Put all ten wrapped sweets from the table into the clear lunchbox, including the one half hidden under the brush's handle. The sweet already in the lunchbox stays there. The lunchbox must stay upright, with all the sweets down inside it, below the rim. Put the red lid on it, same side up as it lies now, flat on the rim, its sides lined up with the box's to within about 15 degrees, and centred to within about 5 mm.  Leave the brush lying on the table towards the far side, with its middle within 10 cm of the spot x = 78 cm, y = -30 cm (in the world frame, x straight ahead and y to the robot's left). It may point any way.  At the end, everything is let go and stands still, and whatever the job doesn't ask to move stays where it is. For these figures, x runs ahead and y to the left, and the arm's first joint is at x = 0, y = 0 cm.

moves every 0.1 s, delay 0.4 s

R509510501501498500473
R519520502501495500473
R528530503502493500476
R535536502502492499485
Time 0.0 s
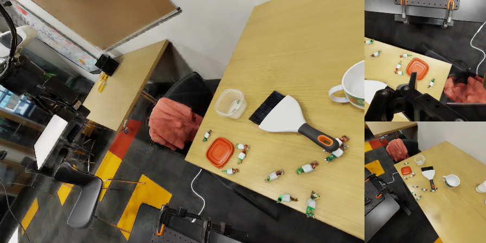C537 R392536326489598484405494531087e356474226

R538538502502492499494
R538538501502491499500
R538537501502491498500
R537537501502491498500
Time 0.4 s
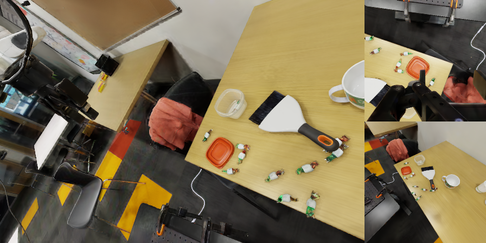C537 R396541327489598485404493527060e358473227

R537536501502491498500
R537536501502491498500
R537536501502491498500
R538536501502491499500
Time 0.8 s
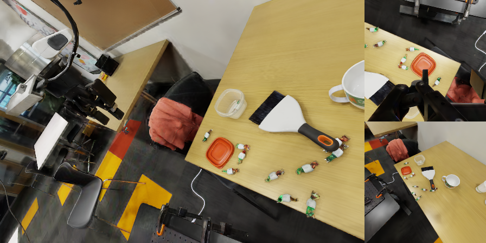C537 R405551327490598486402493521060e360473230

R538536501502490499500
R538536501502490498500
R538536501502490498500
R537536501502491498500
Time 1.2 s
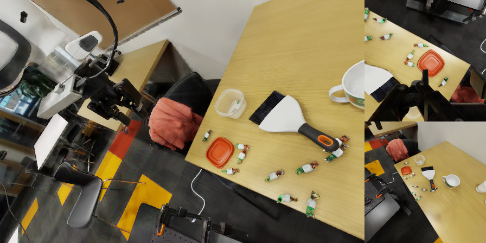C537 R416563328491599487401493512060e363472235

R537535501502491498500
R538535501502491498500
R538536501502490498500
R538536501502490498500
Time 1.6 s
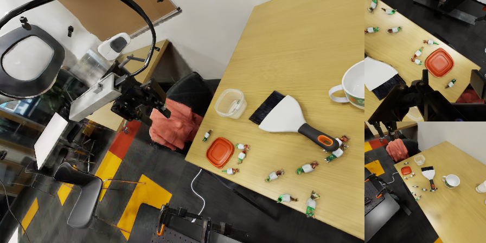C537 R425573329493599488400493503060e366472241

R538536501502491499500
R537536501502491499500
R537535503502491499500
R537534505502491500500
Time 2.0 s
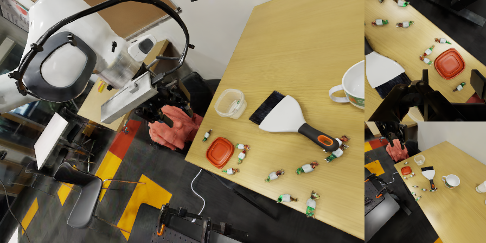C537 R435583330495599490400494495060e370473248

R537534507503492500500
R537534508503492501500
R538535508503492501500
R538535508503492500500
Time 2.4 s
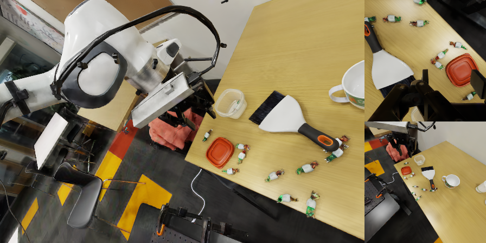C537 R445594329497599490401496486060e375475256

R539535508503491500500
R539535508503491500500
R539535508503492500500
R539535508503492500500
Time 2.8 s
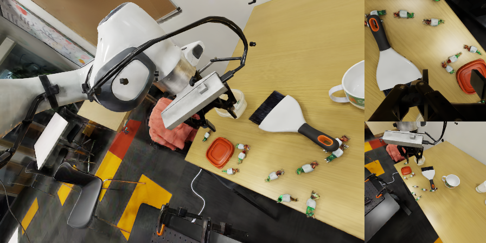C537 R453603329497600492402496479060e380477264

R539536508503492500500
R538536509503491500500
R538537510504491500500
R538537510504491500500
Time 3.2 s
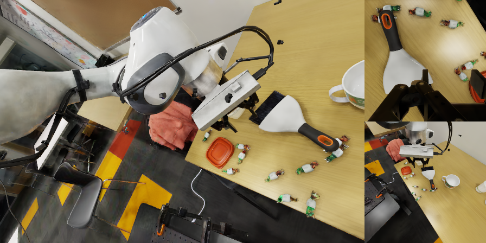C537 R463613330498600493404496471060e386482272

R538537510504492500500
R537537510504492500500
R535538510504492500500
R532536510504492500500
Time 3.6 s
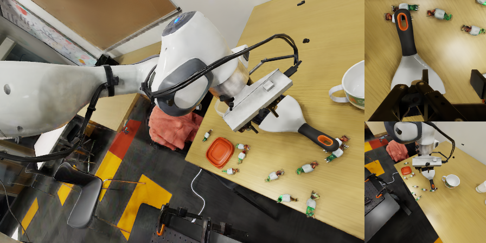C537 R473624330499600495407497462060e394490280

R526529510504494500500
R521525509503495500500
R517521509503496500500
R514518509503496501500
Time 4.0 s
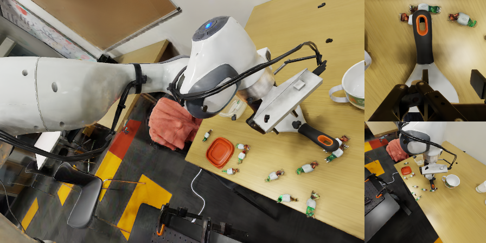C537 R481634331500600496410498456060e401497284

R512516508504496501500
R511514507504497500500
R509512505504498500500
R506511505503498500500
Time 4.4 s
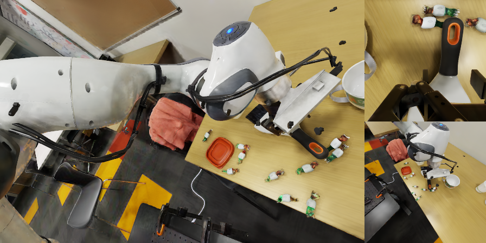C537 R486641331500600496412498452060e406503287

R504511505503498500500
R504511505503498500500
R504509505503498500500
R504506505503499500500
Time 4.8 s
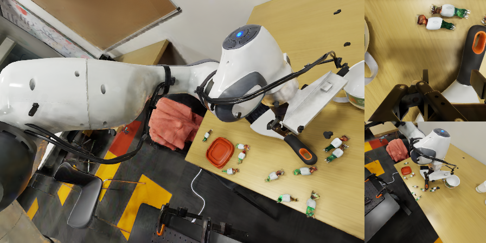C537 R488645332500600497414499449060e409506288

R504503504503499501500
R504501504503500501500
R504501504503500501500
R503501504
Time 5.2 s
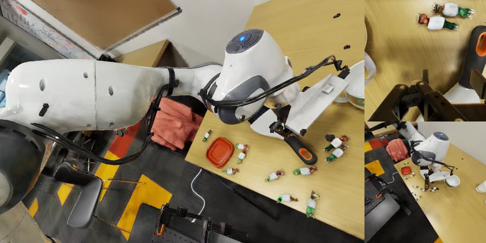C537 R489648332500600497415499448060e410508288

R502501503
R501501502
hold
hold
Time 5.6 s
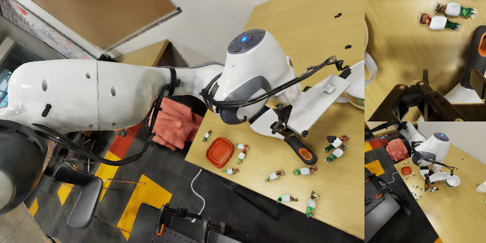C537 R489648333500600498415499448060e410508288

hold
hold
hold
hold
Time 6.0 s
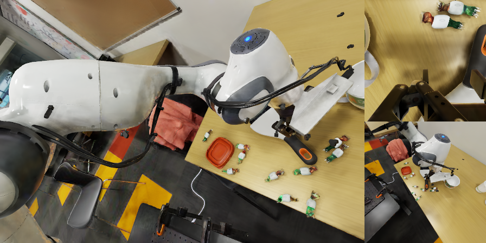C537 R490648333499600500415499448060e411509288

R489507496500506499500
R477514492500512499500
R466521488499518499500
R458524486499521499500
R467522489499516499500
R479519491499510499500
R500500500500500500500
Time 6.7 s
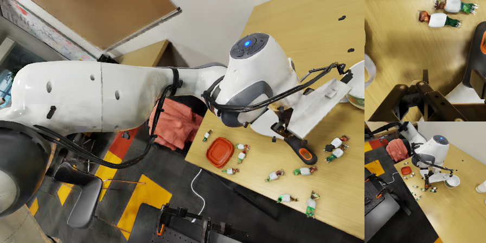C537 R486651332499600501411500454060e411509288

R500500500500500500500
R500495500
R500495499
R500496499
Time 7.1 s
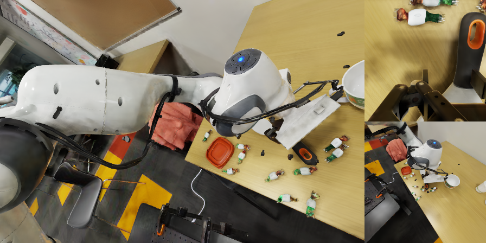C537 R483654332500600502408501461060e410509289

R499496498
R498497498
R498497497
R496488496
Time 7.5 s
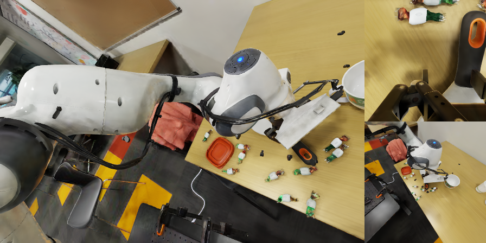C537 R483654333500600502408501461060e410509289

R494479495498500501500
R490478493
R486480490497501501500
R484485487497501501500
R482489486496501501500
R484492487496501500500
R484492488496501500500
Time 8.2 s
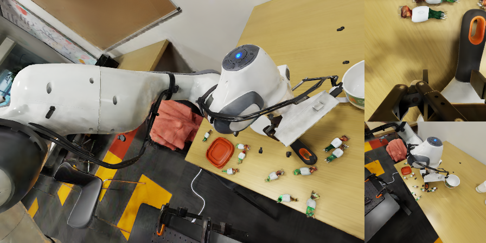C537 R483650334500600503408501461060e409507288

R485492488496502500500
R485492487496502499500
R488492488497502499500
R491492489497501499500
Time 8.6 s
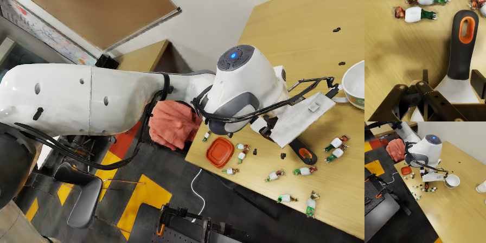C537 R480649332499600502408500461060e408505287

R494492491497501499500
R495493492497501498500
R495494492497501499500
R495494492497501499500
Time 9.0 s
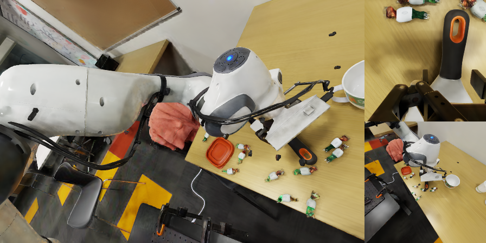C537 R478649331498600502408499461060e407504287

R496494494
R497495496
R498497498
R499499499
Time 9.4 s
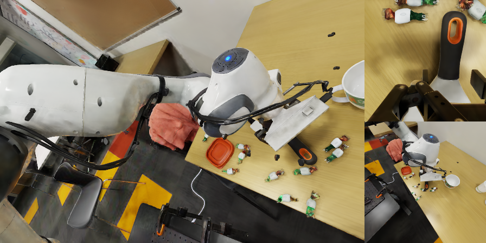C537 R478648330499600501408499461060e406503287

hold
hold
hold
hold
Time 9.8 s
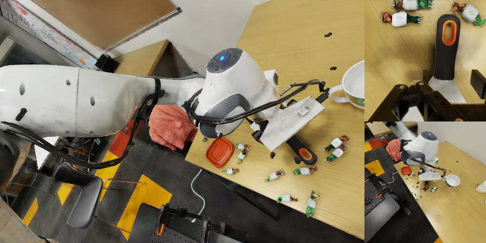C537 R477647329499600499408499462060e405501287

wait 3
R501510501501501500500
R502519502501503500500
R503528503501504500500
R504534505502505499500
R506535507503504499500
R507533509503503499500
R507526509503503499500
